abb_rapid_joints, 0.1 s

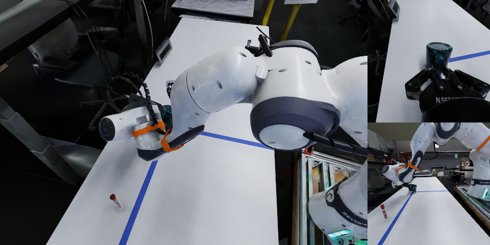R joints 7 55 -7 -81 -48 117 -51, 683 -147 94, -8 -73 -68, -99 11 -1, 26. Camera 381 341 774, 23 -59 -77, -93 -36 0
MoveAbsJ [6.6,54.7,-7.0,-81.0,-47.7,117.4,-51.2], vmax, fine, tool0;
g_MoveTo 25.7;

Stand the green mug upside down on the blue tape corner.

MoveAbsJ [11.0,65.0,-9.7,-70.4,-49.5,110.0,-48.6], vmax, fine, tool0;
g_MoveTo 0.5;
